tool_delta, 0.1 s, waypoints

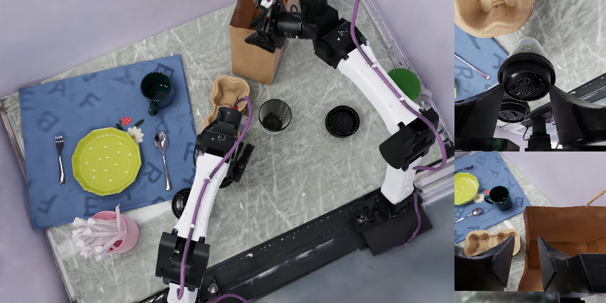R 50 1011 513, -88 39 25, 28 1 96, 40. L -27 1188 213, 6 99 12, 92 -1 -40, 73. Camera 1309, -1 98 21, 100 1 0

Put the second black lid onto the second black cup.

R500500500501501500501 L500501513499499500497
